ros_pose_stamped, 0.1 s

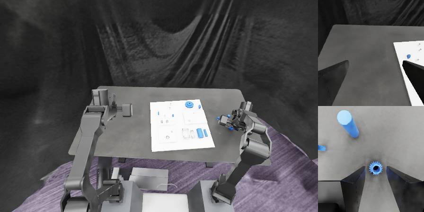R 375 -434 27, 30 -15 -94, -44 -90 0, 33. L 352 251 279, 76 -1 -65, -1 -100 0, 86. Camera -90 22 844, 62 2 -78, 0 -100 -2
right_pose: {position: {x: 0.3749, y: -0.4340, z: 0.0274}, orientation: {x: 0.960, y: -0.222, z: 0.165, w: 0.039}}
right_gripper: {position: 0.0330}
left_pose: {position: {x: 0.3525, y: 0.2509, z: 0.2786}, orientation: {x: 0.909, y: -0.006, z: 0.417, w: 0.001}}
left_gripper: {position: 0.0857}

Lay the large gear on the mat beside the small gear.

right_pose: {position: {x: 0.3752, y: -0.4334, z: 0.0348}, orientation: {x: 0.960, y: -0.222, z: 0.166, w: 0.039}}
right_gripper: {position: 0.0328}
left_pose: {position: {x: 0.3525, y: 0.2509, z: 0.2788}, orientation: {x: 0.909, y: -0.006, z: 0.417, w: 0.001}}
left_gripper: {position: 0.0860}
